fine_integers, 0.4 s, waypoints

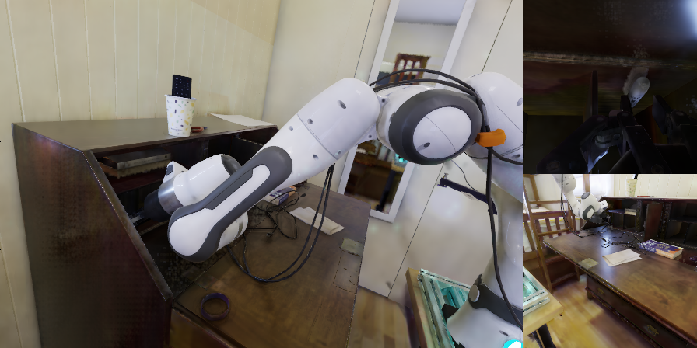R 845 171 42, 77 8 -63, -9 100 2, 28. Camera 366 587 421, 31 -90 -32, -91 -38 17
84529,17131,4214,-908,22577,650,2832

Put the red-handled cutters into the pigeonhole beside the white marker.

76338,15385,10531,-1935,23271,774,2863
